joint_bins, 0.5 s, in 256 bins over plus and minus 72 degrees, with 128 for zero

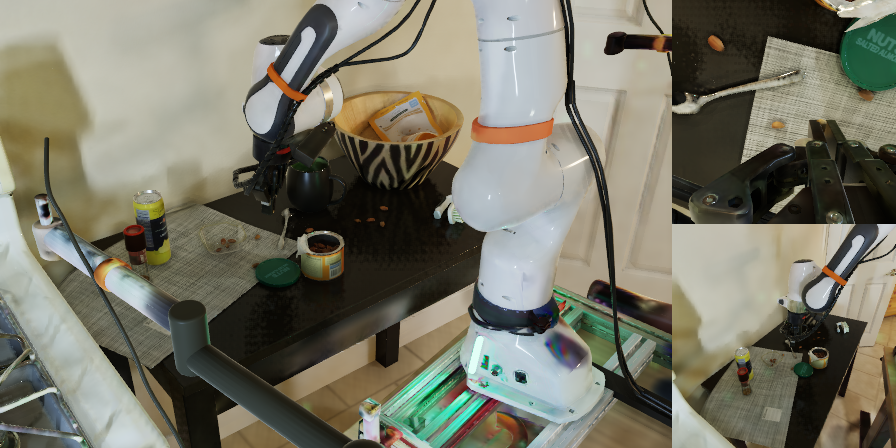R joints -7 13 8 -135 0 155 -24, 541 18 106, 11 3 -99, -42 91 -1, 8. Camera -450 852 845, 59 -61 -52, -72 -69 0

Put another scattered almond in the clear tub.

138 150 127 155 124 118 133 1
